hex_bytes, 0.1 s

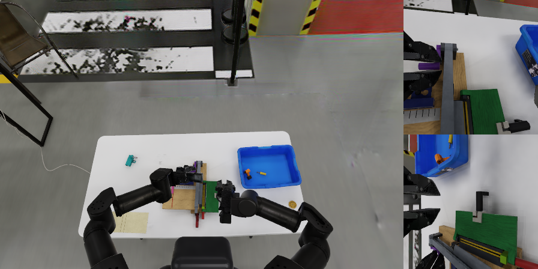R 87 1210 397, 1 82 57, -100 0 3, 25. L -75 1273 484, 35 82 45, -3 49 -87, 16. Camera 1339, -2 87 49, 100 2 0

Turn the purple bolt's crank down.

800800800800800800C4980480980882780080EDB4
